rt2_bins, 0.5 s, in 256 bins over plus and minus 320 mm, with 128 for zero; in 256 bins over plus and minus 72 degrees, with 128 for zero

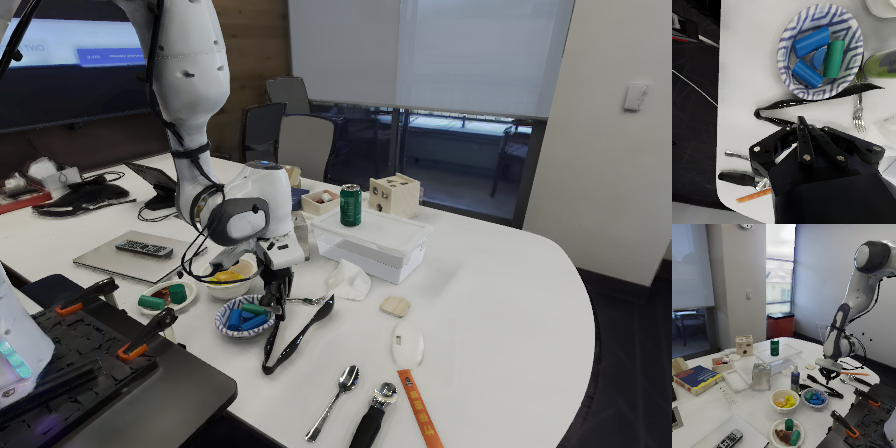R 408 -196 81, 0 0 -100, 96 27 0, 0. Camera -72 -651 614, 76 48 -43, 53 -85 -2

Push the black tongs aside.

0 139 129 112 128 128 128 255
